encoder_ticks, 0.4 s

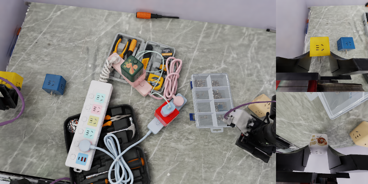R joints -9 96 62 -58 1 -75, 260 -385 62, -3 0 -100, 91 -42 -3, 58. L joints 42 84 30 23 37 20, 328 474 92, 92 1 -40, 0 -100 -1, 60. Camera 157 -3 787, 30 5 -95, 15 -99 0
1943,3142,2759,1383,2056,1199,58,2524,3002,2393,2306,2469,2280,60

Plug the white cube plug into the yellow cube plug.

1945,3108,2795,1335,2058,1206,44,2527,3001,2390,2284,2476,2284,44
